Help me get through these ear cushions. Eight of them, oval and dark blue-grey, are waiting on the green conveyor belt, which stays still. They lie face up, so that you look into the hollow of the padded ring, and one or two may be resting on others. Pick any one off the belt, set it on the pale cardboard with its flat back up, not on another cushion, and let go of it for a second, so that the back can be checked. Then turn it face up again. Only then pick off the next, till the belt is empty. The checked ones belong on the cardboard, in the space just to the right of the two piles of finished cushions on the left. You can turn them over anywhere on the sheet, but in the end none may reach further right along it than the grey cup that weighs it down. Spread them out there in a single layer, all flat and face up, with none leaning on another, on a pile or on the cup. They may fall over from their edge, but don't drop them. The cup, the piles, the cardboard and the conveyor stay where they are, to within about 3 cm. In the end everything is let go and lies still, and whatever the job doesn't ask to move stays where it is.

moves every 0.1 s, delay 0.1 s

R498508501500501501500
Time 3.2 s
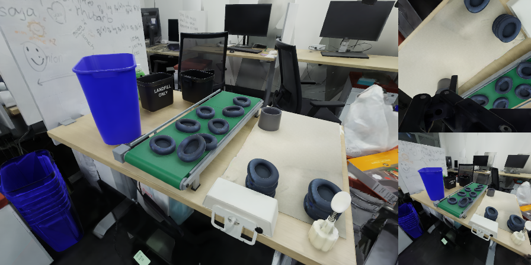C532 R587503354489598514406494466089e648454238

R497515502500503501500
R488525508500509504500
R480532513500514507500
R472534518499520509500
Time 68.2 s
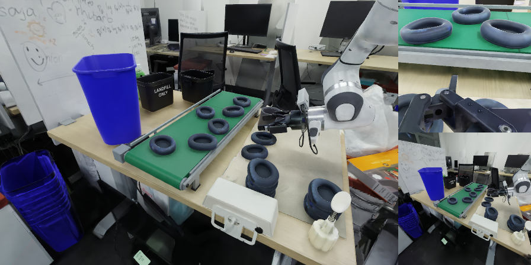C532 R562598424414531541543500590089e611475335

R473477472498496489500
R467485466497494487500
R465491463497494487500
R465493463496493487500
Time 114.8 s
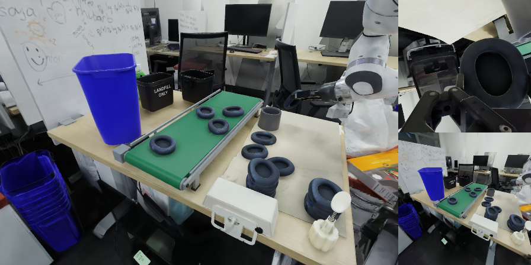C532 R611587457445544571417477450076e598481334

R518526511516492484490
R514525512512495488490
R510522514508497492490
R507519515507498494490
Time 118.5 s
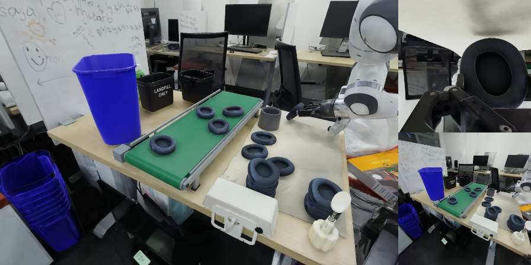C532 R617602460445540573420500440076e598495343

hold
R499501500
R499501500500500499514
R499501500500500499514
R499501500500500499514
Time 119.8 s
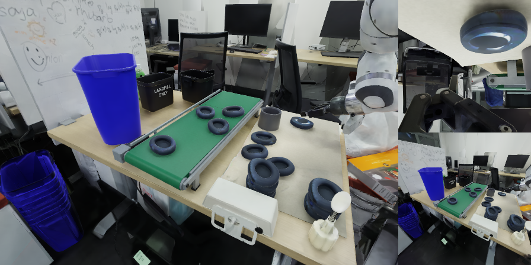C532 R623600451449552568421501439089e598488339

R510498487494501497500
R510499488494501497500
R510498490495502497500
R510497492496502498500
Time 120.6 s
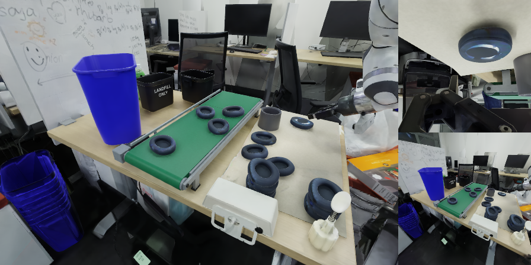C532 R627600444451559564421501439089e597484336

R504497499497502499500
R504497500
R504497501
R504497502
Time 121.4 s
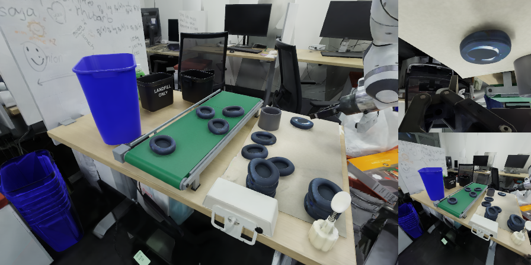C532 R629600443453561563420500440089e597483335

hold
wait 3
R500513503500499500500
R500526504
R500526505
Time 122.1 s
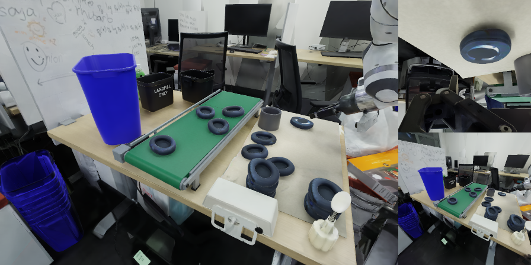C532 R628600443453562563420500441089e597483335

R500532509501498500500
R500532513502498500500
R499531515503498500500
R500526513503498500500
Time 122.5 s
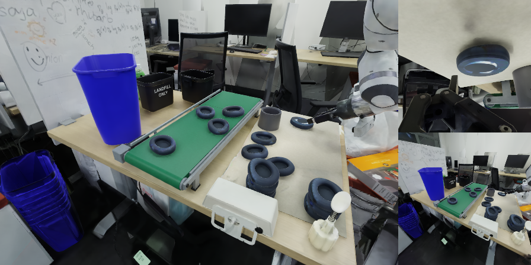C532 R627606443453563561420498440089e597487337

R499523513503498500500
R498519514504498501500
R498517514504499501500
R498516513504499501500
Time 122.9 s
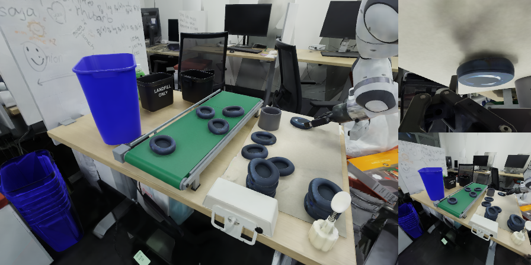C532 R626611445452564560421499439089e597491340

R499514511504499501500
R499513511504499501500
R499513512504499501500
R498513512503499501500
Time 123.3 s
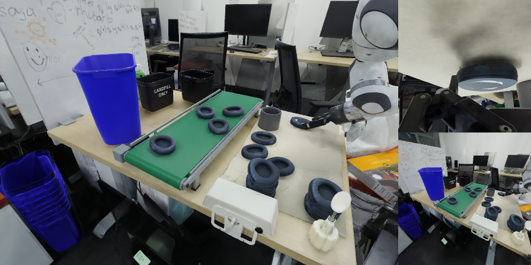C532 R625613446452563560421499439089e596493341

R499512511503500501500
R500510509503500501500
R502509508503500501500
R503508507503500500500
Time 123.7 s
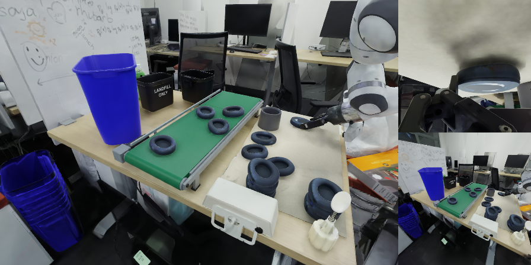C532 R624614447451563560422499438089e597495342

R503508507503500501500
R503508506
R502508505
R501506503
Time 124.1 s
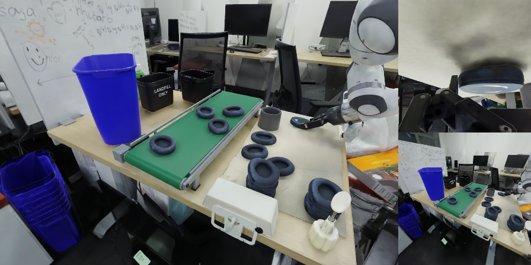C532 R625615449452562561421499438089e597496342

R499502502
R498499501
R498497500
R499497499
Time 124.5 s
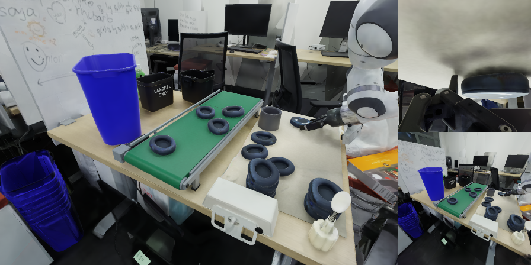C532 R625617449451562562421500438089e598497343

R500498499
R500498499
R500498499
R500498499
R500498499
R500498499
R500498499
R500498499
R500498499
R500498499
R500499498
R499499498
R499499498
R499499498
R499499498500500500466
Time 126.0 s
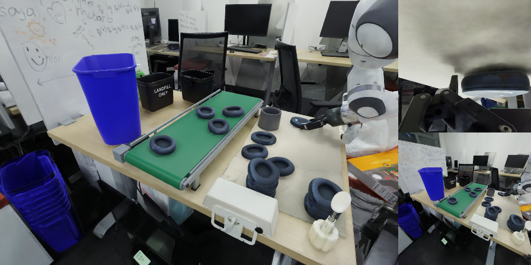C532 R625617450451561562422500438089e598497343

R499500498500500500466
R499500498500500500469
R500500499500500499479
R499493499500500499481
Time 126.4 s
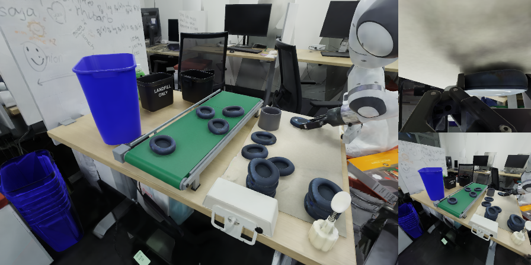C532 R625616449451561562422500438074e598497343

R499485499500500499481
R497473496497502503481
R495463493495504507490
R490463488490506513490
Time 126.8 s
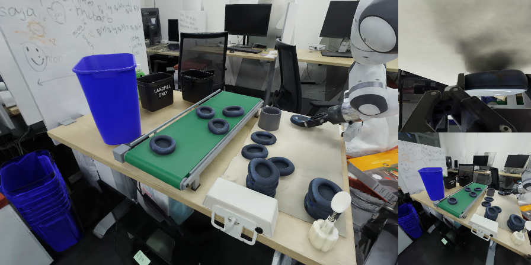C532 R624612449450560563421499438074e598494342

R487467483487508518490
R484473480485509520490
R483479479484509522490
R482481479482509522490
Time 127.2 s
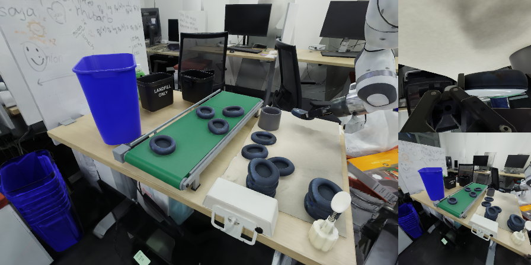C532 R621603446445558560419480446074e600485338

R482482479482509522490
R482481481481509522490
R483480482481509522490
R484480482480508521490
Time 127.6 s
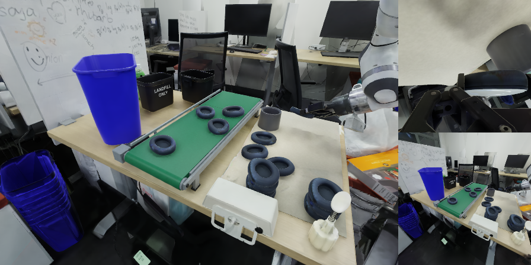C532 R615598440438556556421455458074e602479335

R485479482480508521490
R486479483479508520490
R486479483479508520490
R486480483478508519490
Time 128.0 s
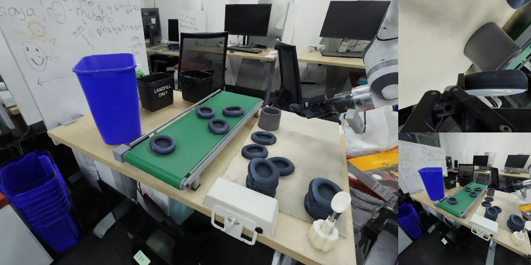C532 R610593434432553550430433475074e605474332

R486481483477508519490
R486484483476508518490
R487486483476507518490
R487489484476507517490
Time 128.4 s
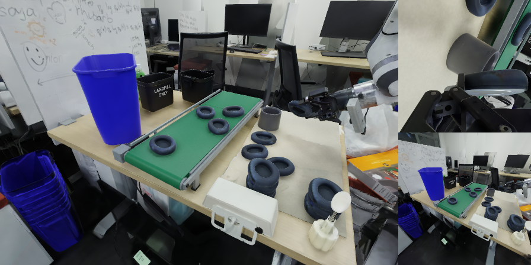C532 R605588429426550545442418495074e608469329

R488491484475507516490
R488495484474506515490
R488497484474506515490
R488500485473506514490
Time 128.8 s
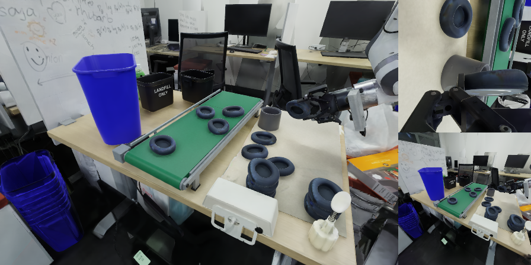C532 R600585423420547538456412518074e610467327

R489503485473506514490
R489505485472505513490
R489507485472505512490
R490508486472505511490
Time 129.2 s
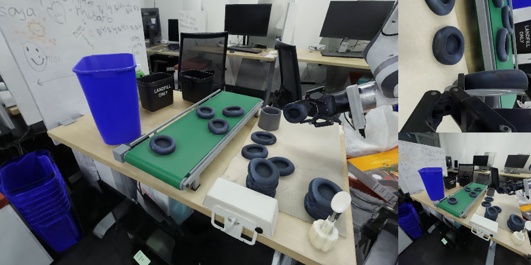C532 R595586418416544531470414541074e611467327

R490509486471504511490
R490510486471504510490
R491512487470504509490
R491513487469503509490
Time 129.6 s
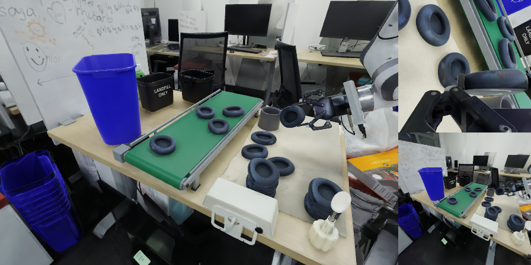C532 R590586413412541524482424563074e612467328

R491514487469503508490
R491515489469502507490
R491515490469502507490
R491515491469501506490
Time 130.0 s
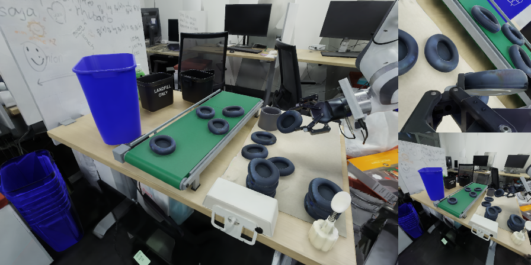C532 R585588407409538516490443581074e612469329

R492515492468501505490
R492515492468500504490
R492515492468500504490
R492517492468500504490
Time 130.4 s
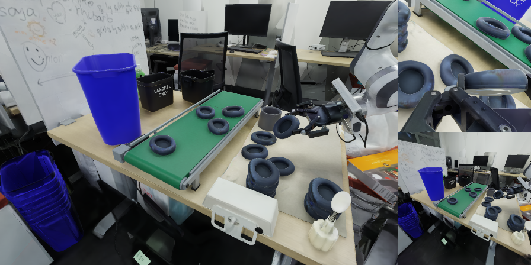C532 R581589402406534507495466594074e612471331

R492519492467500503490
R496524497474499502490
R500527501482499500490
R503527504488499499490
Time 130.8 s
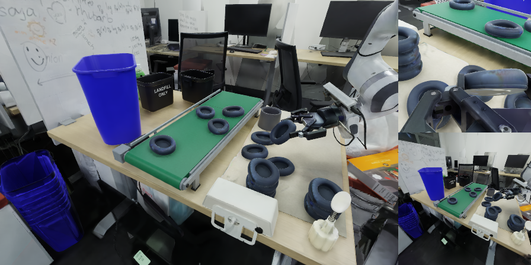C532 R577592398405531500496490599074e611474334

R504525505491499499490
R504521506492499500490
R504519507493499500490
R504519508494499500490
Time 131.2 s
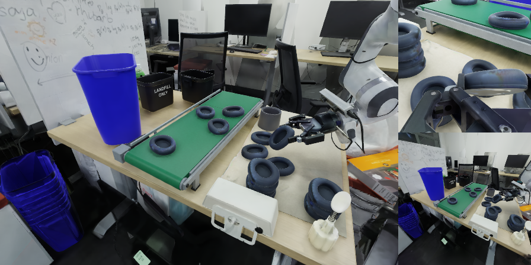C532 R577597397405531498496495600074e611477337

R504519508494499499490
R504517508495500499490
R504515508495500499490
R504512508495500500490
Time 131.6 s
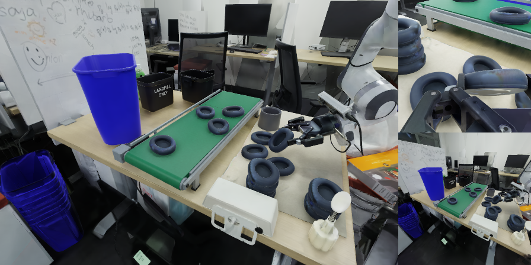C532 R577599397405531497495496600074e610479338

R504511508495500500490
R504510508495500500490
R504509508495500500490
R504508506496500500490
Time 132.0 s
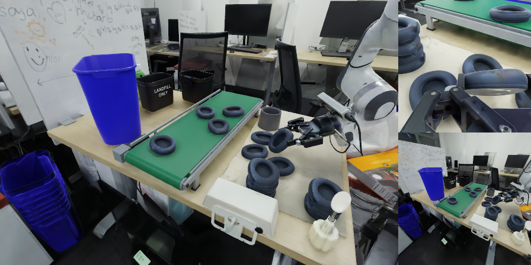C532 R577600397405531497495497600074e611480339

R503506504
R501504501
hold
hold
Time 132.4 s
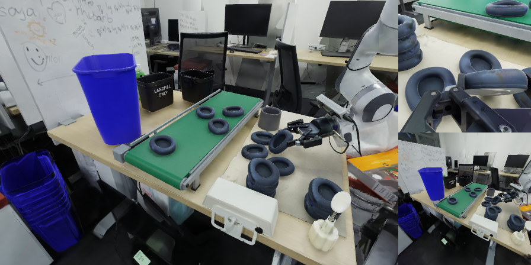C532 R578602399405531496496500600074e611483341

R500498498
R500498499
R500498499
R500498499
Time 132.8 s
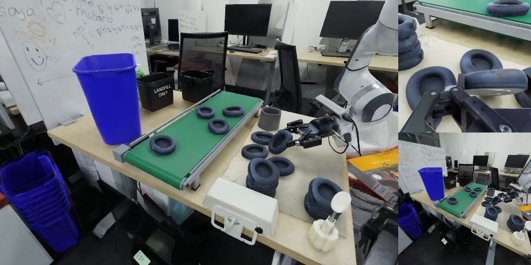C532 R578603399405531495495500600074e611483341

R500498499
R500498499
R500498499
R500498499
R500498499
R500498499
R500498499
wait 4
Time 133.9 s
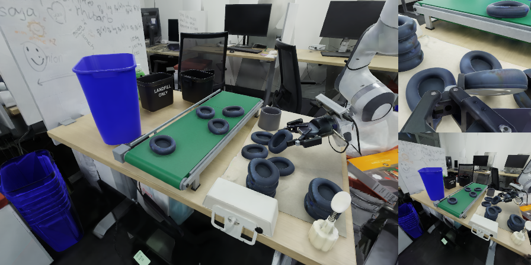C532 R578602399405531495495500600074e611483341

hold
hold
hold
hold
R501501500500500499516
